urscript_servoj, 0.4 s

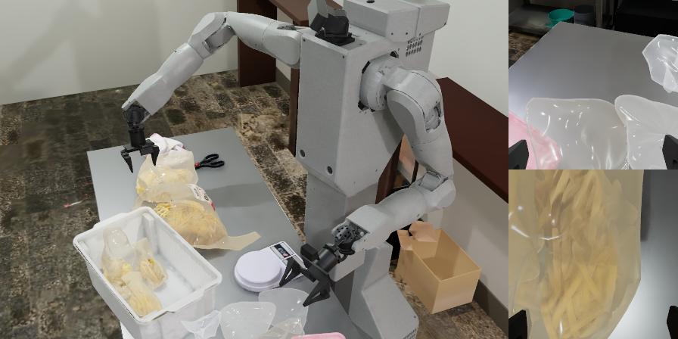R joints -7 -87 40 82 -14 4 55, 407 -631 110, 5 23 -97, 98 -19 1, 86. L joints -30 3 4 -126 3 27 1, 448 252 183, 93 1 -37, 1 -100 -1, 89. Torso joints -135. Base. Head -42 63. Camera 1209 1013 1315, -52 -64 -56, -77 63 0
servoj([-0.1149, -1.5100, 0.7057, 1.4348, -0.2481, 0.0738, 0.9615]) # right
rq_move(11) # right
servoj([-0.5316, 0.0473, 0.0624, -2.1954, 0.0549, 0.4706, 0.0182]) # left
rq_move(3) # left
set_torso([-0.135])
set_base([0.000, 0.000, 0.0000])
set_head([-0.7309, 1.1004])

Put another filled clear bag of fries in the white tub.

servoj([-0.1147, -1.4273, 0.7224, 1.3982, -0.1950, 0.0694, 0.9446]) # right
rq_move(8) # right
set_base([0.000, 0.000, -0.0001])
